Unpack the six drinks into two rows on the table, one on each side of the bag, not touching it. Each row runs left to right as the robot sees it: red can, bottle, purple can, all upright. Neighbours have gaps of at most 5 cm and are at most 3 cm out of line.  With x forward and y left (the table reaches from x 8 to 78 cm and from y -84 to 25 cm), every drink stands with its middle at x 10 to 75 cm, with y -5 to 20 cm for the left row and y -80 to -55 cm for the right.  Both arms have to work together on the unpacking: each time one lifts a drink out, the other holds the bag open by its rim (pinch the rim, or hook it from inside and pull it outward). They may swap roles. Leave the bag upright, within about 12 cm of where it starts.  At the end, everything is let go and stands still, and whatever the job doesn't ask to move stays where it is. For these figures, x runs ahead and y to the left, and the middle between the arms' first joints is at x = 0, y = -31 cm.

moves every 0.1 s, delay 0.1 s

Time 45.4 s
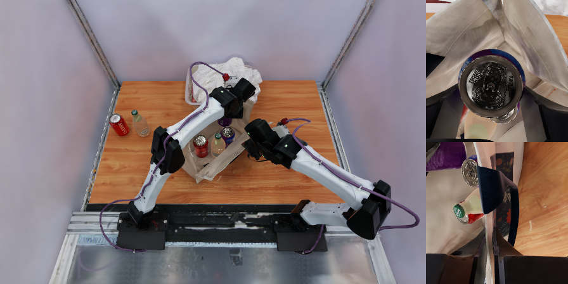C560 R526693359487574566557560444005 L510696398493574567600509500065

L467375430520494495490
L451385438519492496490
L433403452515491497490
L421416462512491497490
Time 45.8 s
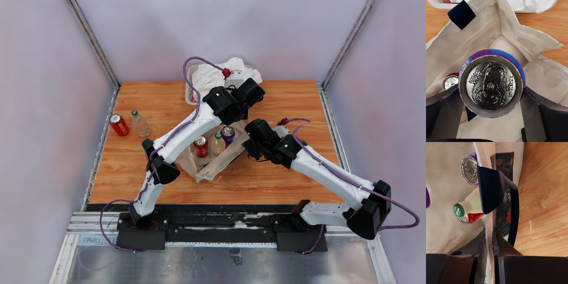C560 R526693359487574566557560444005 L509668381495564576600504503065

L412428476508491497490
L406437487505490496490
L403455501501489498490
L408472508496491499490
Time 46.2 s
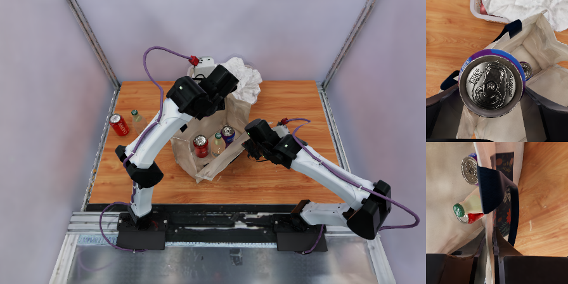C560 R526693359487574566557560444005 L485651378488561579599499516065

L422493511493493499490
L434508512492495499490
L448526512492497498490
L460534517495497495490
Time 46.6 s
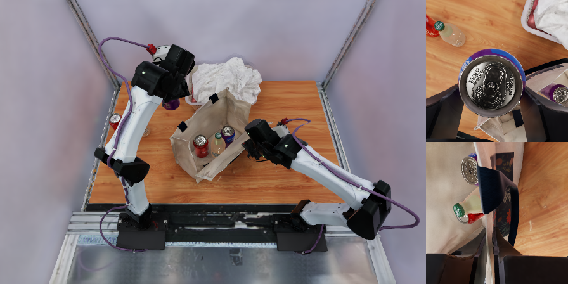C560 R526693359487574566557560444005 L456654387472568567594505535065

L472542520500497493490
L480545523504496492490
L488547524508496492490
L492547525510496493490
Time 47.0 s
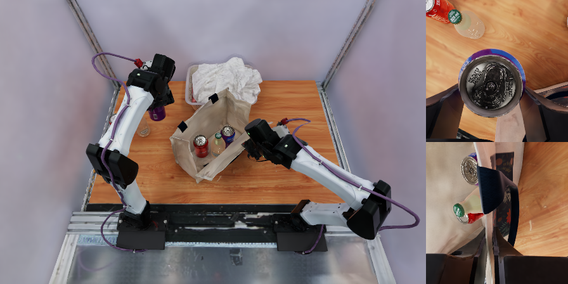C560 R526693359487574566557560444005 L440677392465578552589510545065

L495543525512497493490
L498539525513497494490
L502532523514497495490
L505530522513498495490
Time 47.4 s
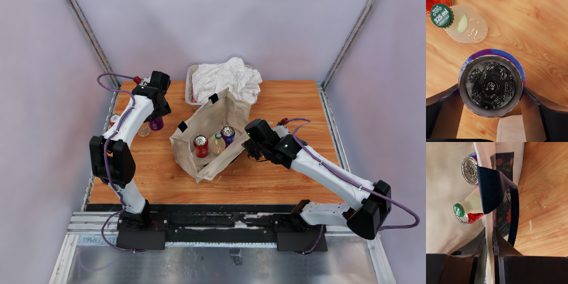C560 R526693359487574566557560444005 L433700397462580547585509552065

L509527519512499496490
L510526517510499497490
L511519513509500497490
L512512510508501497490
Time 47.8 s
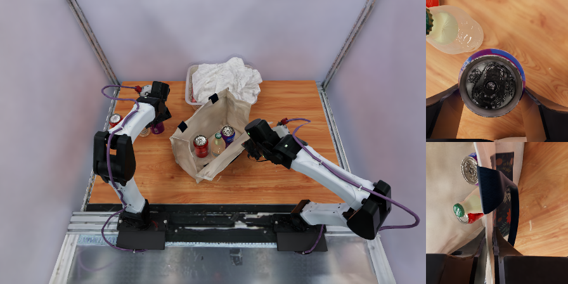C560 R526693359487574566557560444005 L431713400462578549583506555065

L512500508508501498490
L512492507508502498490
L513489505507502498490
L512489503506502498490
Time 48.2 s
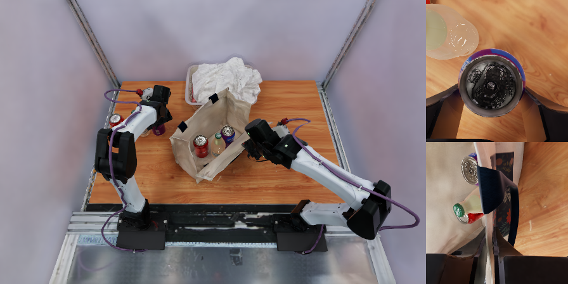C560 R526693359487574566557560444005 L431717402462577550583504556065

L512490501505502498490
L511490500505502499490
L510490500504502499490
L508489500504502499490
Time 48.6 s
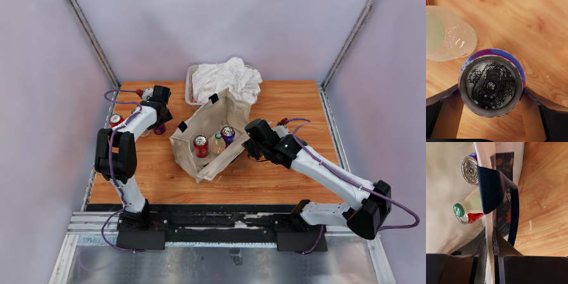C560 R526693359487574566557560444005 L431718402462577551583503556065

L507487501504502499490
L505487501504501499490
L502490501503500499490
L500495501
